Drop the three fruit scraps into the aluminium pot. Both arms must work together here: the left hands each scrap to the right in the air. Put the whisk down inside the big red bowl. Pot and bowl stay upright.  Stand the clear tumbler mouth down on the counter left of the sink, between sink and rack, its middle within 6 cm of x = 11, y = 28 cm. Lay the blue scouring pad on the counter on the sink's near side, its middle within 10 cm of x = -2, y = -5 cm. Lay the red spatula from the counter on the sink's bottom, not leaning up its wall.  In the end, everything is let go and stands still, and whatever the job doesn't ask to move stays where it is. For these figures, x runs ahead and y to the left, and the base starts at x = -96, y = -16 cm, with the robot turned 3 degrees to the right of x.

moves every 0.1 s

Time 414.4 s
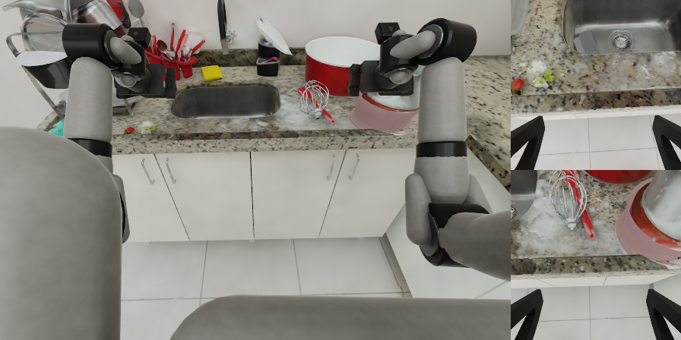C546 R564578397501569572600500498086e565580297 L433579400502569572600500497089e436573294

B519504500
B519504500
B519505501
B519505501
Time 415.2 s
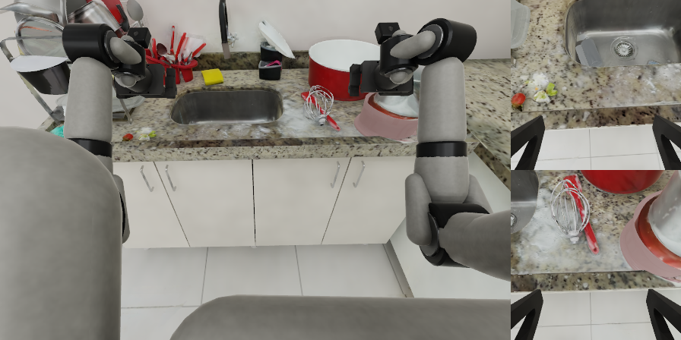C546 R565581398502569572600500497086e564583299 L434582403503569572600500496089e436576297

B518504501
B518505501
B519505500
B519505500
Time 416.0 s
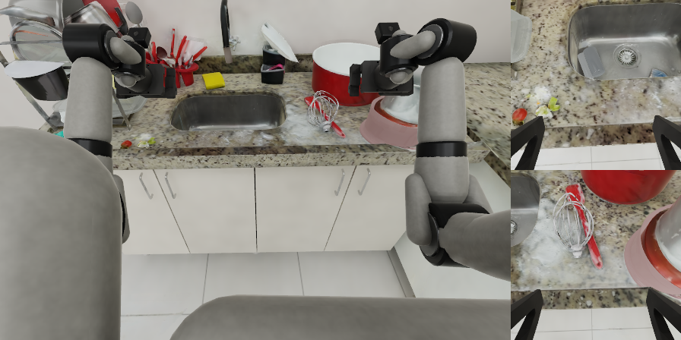C546 R570578396501569572600500498086e570581297 L438579400503569572600500497089e442574294

B519504500
B519505500
B519505501
B519505501
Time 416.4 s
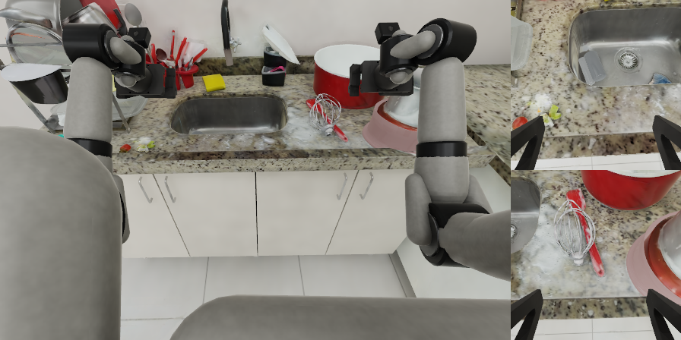C546 R566579395501569572600500499086e567582296 L435580398502569572600500497089e439575293

B519504501
B519504501
B519504501
B519504501
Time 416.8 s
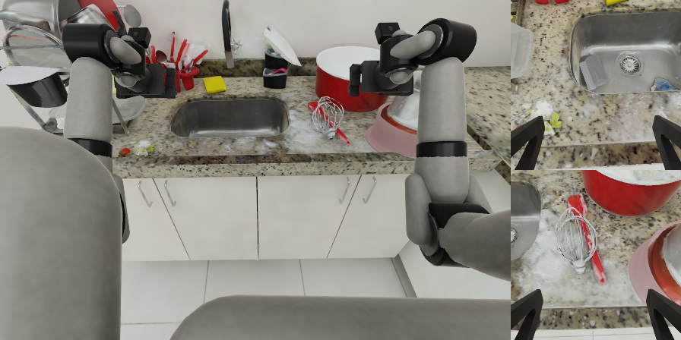C546 R572582395501569572600500498086e572584295 L441582398503569572600500496089e443577293

B519505501
B519505500
B519505501
B519505501
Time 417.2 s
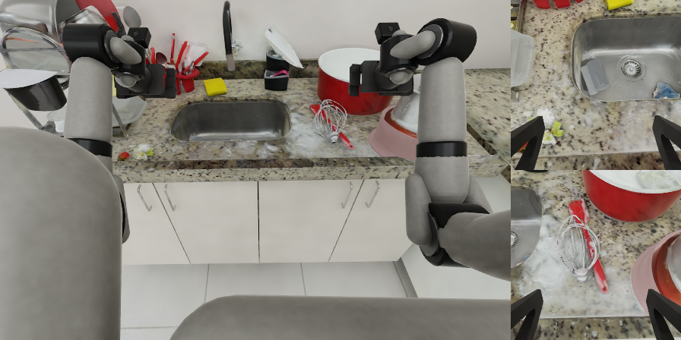C546 R571579392501569572600500498086e571581293 L439579396503569572600500496089e442574290

B518504501
B518504501
B518504500
B519504500
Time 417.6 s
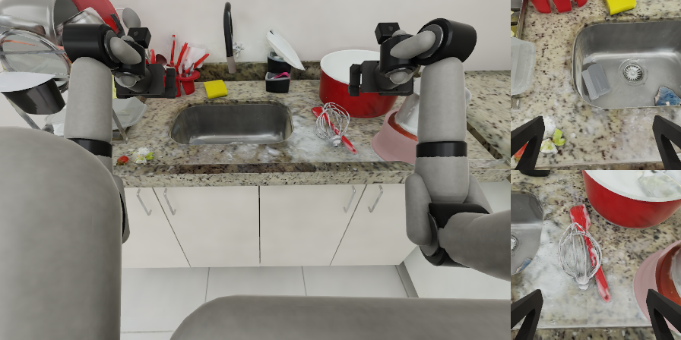C546 R567579396501569572600500498086e567582297 L436580399503569572600500497089e439575294

B519505501
B519505501
B519505501
B519504501
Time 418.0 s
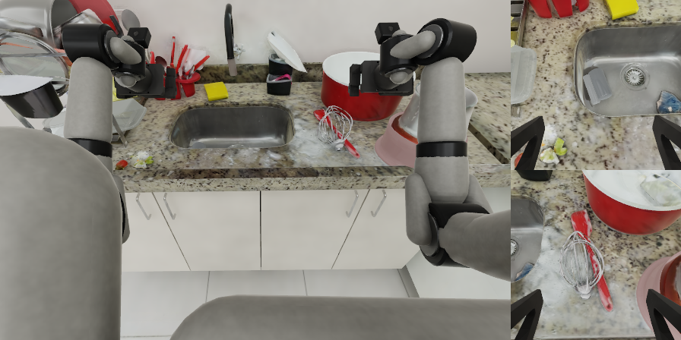C547 R565578397501569572600500499086e567580298 L434579400502569572600500497089e438574294

B519504501
B519504501
B519505500
B519505500
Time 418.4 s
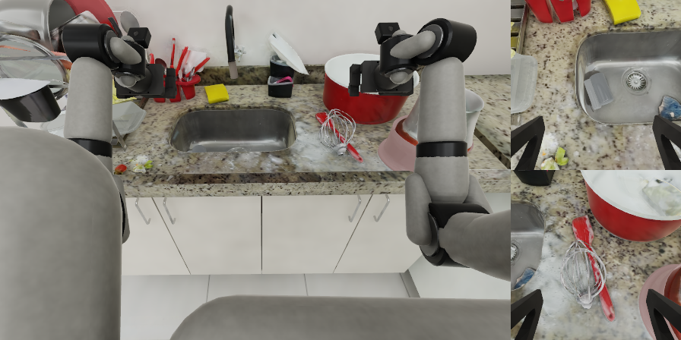C545 R569580398501569572600500498086e570582299 L438581402503569572600500496089e441575296

B519505501
B519504501
B519504501
B519504501
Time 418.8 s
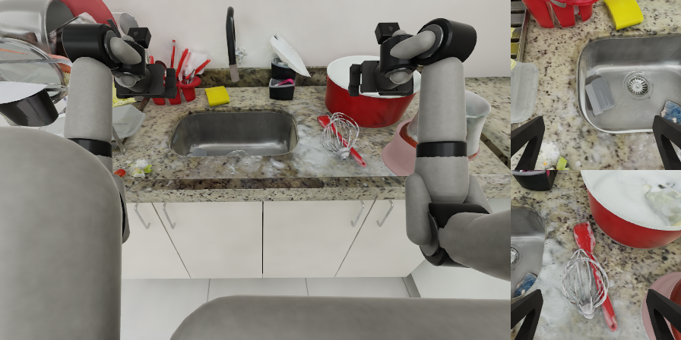C546 R568579396501569572600500499086e569582297 L437580398502569572600500498089e441575293

B519504501
B519505500
B519505501
B519505501
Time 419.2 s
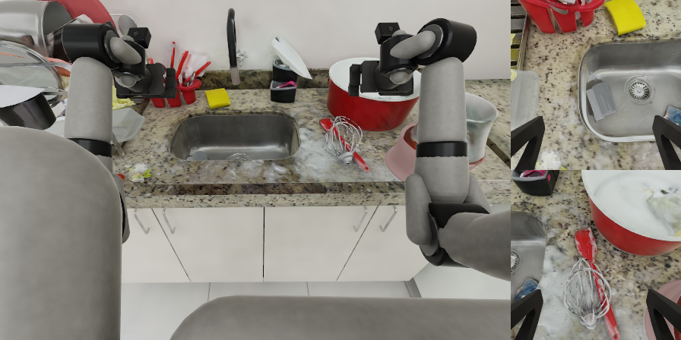C546 R568579395501569572600500499086e569582296 L437580398502569572600500497089e441575293

B519504501
B519504501
B519504501
B519505500
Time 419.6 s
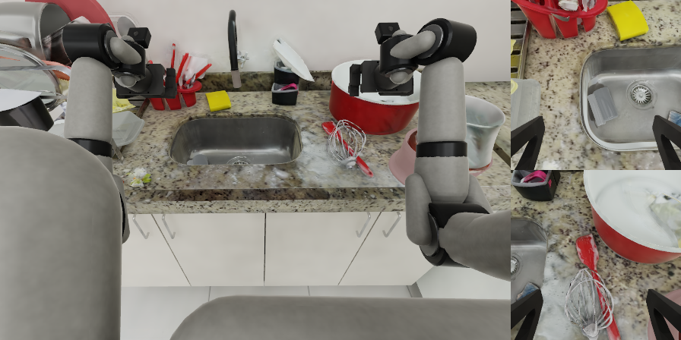C546 R567573399502569572600500498086e567576299 L436574403503569572600500496089e438569297

B514504500
B509503500
hold
hold
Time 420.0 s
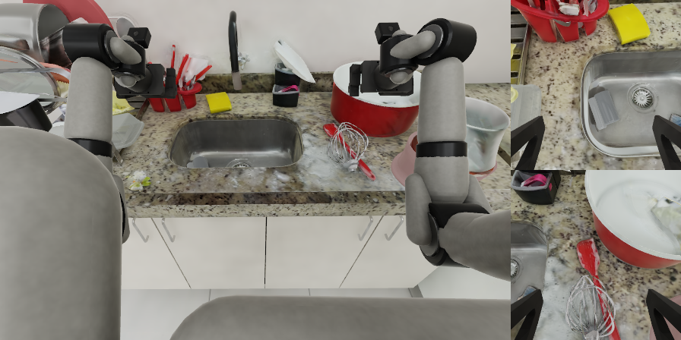C545 R565581401501569572600500498086e566583302 L434581404503569572600500497089e437576299

hold
hold
L497505495497501500469
L495510490494502501469
L490518483490504502482
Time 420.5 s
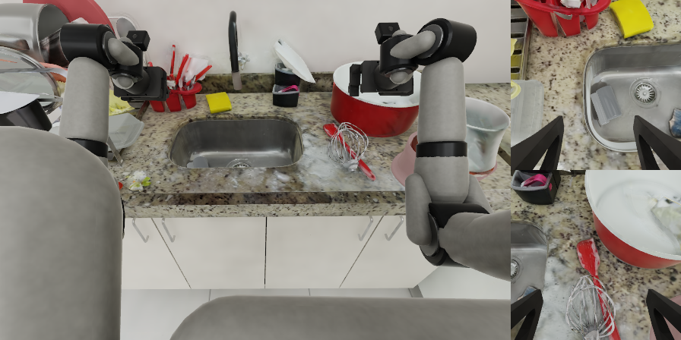C545 R565581401501569572600500498086e566583302 L433584402503572569600501495057e435575298

L489523479487505502500
L486526477486505502500
L487525477486505502500
L487523477487505502500
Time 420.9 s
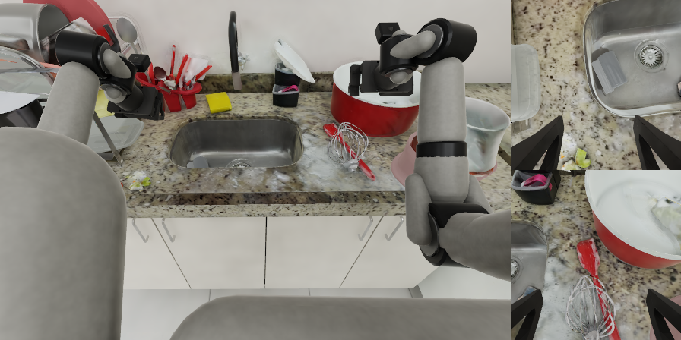C545 R565581401501569572600500498086e566583302 L428595394505584554599502487058e427570294

L486522477487505502500e476472488
L485521477487505502500e477467490
L479518479488504505500
L480515481489504504500
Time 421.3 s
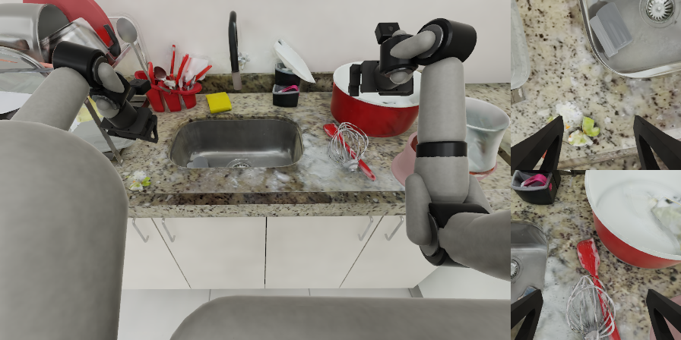C545 R565581401501569572600500498086e566583302 L424606384506593536598502479058e419559291

L485517481489505502500
L484518480488505503500
L484515482489504503500e498469502
L489505491495502502500e500476502
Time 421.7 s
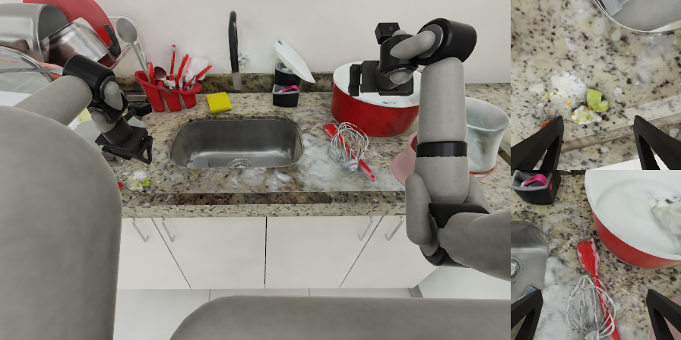C545 R565581401501569572600500498086e566583302 L419616375505598519596501472058e418550291

L491501494496502501500
L492504494495503501500
L494508493495503501500
L496506494496502501500
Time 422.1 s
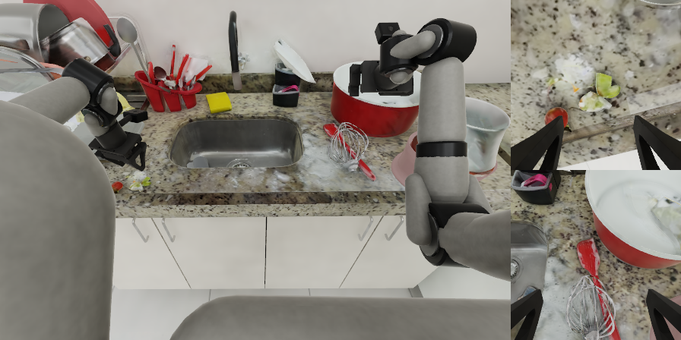C545 R565581401501569572600500498086e566583302 L415618372503599511595500469058e418545291

L499504497497502500500
L500502499499501500500
L501502499499502500500
L500504497498502501500e504490504
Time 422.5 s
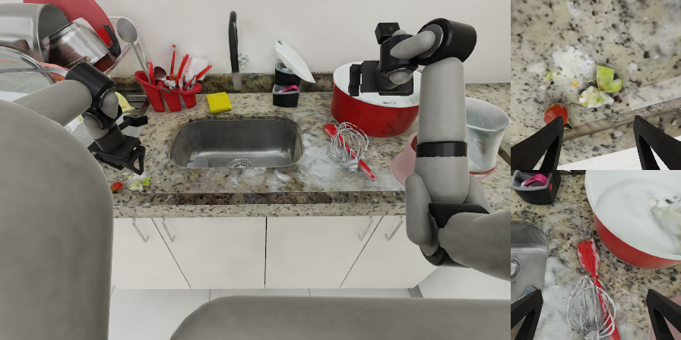C545 R565581401501569572600500498086e566583302 L414619371503600509595500468058e418544292

L499505496497502500500e505489505
L499500500498501500500
L501498504
L504499503
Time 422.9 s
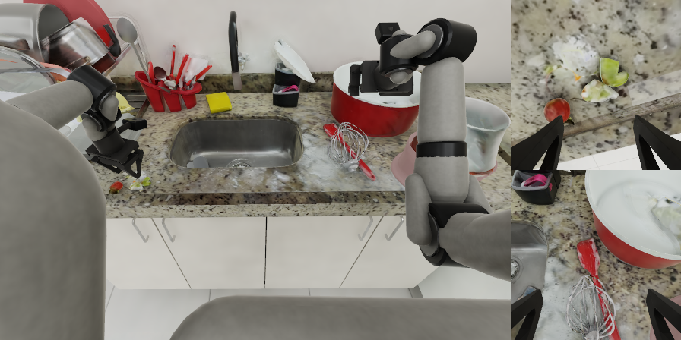C545 R565581401501569572600500498086e566583302 L413621369502600505594500467058e420542293

L504500502
L503500501
L503501501
L503501501
L503500501
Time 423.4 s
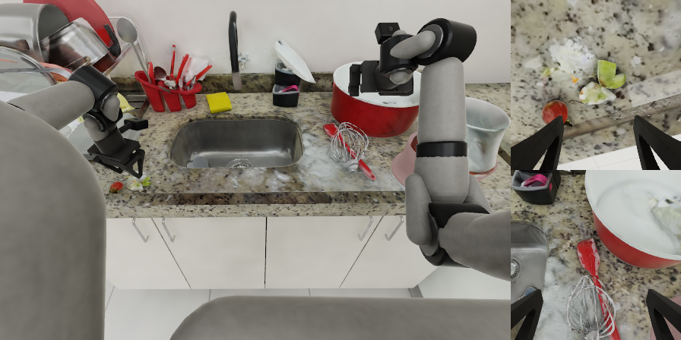C545 R565581401501569572600500498086e566583302 L413621369502600505594499467058e420542293

hold
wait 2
L501507500500502500500
L501515501501504500500
L501524499500506500500
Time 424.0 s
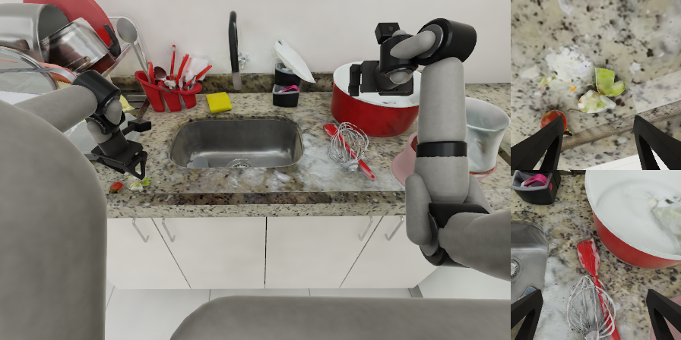C545 R565581401501569572600500498086e566583302 L414625370502600506593500462058e420543293

L499530497499506500500
L499523498499504500500
L500514499
L500508499
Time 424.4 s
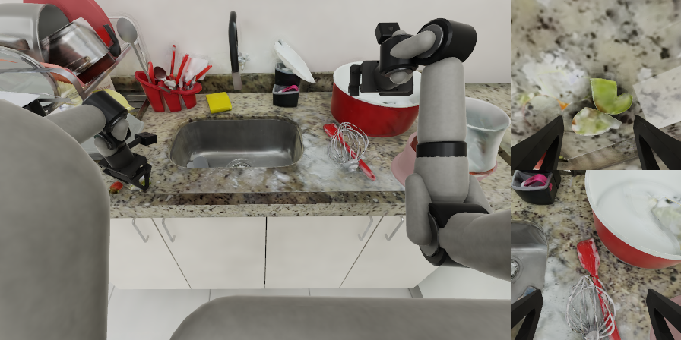C545 R565581401501569572600500498086e566583302 L414633369503600505591499458058e421547294

L499507500
L498504500500500501495
L498502500500500501495
L498499501500500500490
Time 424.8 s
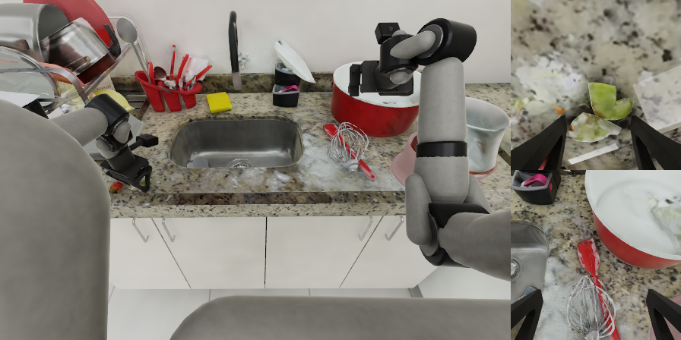C545 R565581401501569572600500498086e566583302 L414634369503600505591499458053e422548294

L498499501500499500490
L499499501500499500490
L500499501500500500490
L501499500500500500490
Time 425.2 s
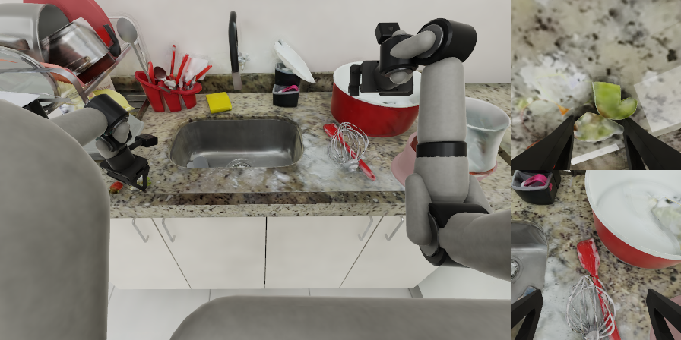C545 R565581401501569572600500498086e566583302 L414635370502600505591500458040e422548294

L500499500500500500490
L500499500500500500495
L500499500500500500495
L500493500500500500495
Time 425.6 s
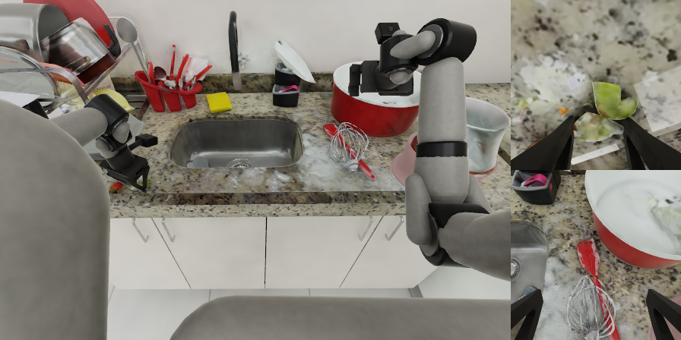C545 R565581401501569572600500498086e566583302 L414635370502600505591500458040e422547294

L500486500500500500505
L498476499
L498468499
L494471498
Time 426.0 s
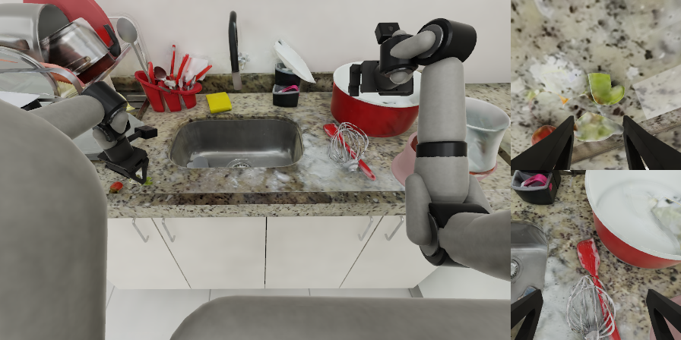C545 R565581401501569572600500498086e566583302 L415627370503600505590500457040e421544294

L494476498
L496488497
L497495497
L497498496
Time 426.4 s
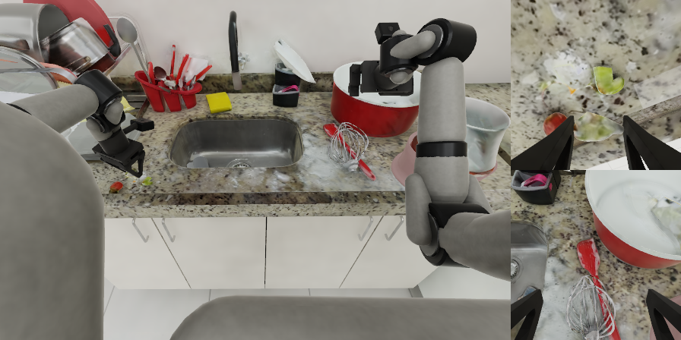C545 R565581401501569572600500498086e566583302 L415622371503600506590500457040e420541293

L497499496
L497499496
L497499496
L498498498
L499499499
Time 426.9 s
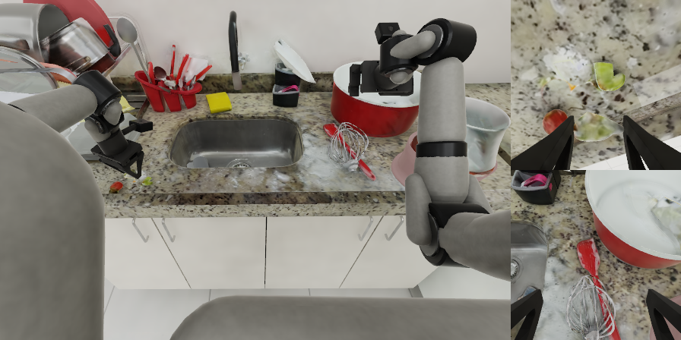C545 R565581401501569572600500498086e566583301 L414623370503600505590500457040e420541293

hold
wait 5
R496500498503498499495 L508496501501501497500
R493501497505495498495 L517492502502502493500
R486503493508489497495 L528488504504504489500
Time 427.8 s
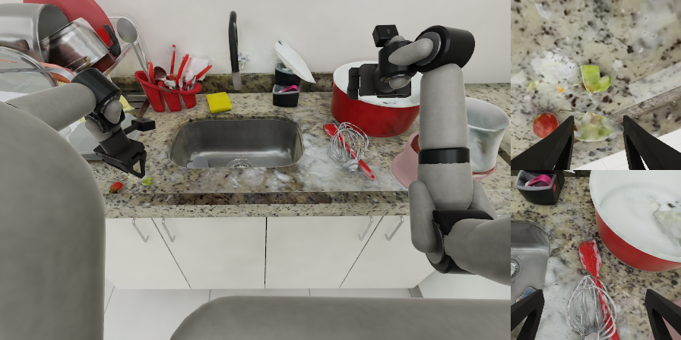C545 R563581400499566575600498503084e569585299 L418621369509599505590495456040e419540292

R484502492510487497490 L533486505504505487500
R483504490511485496495e524515474 L535484508505505486500
R483506489512485495490e524513473 L535485507505505486500
R482506489512485495490 L535485507505506486500
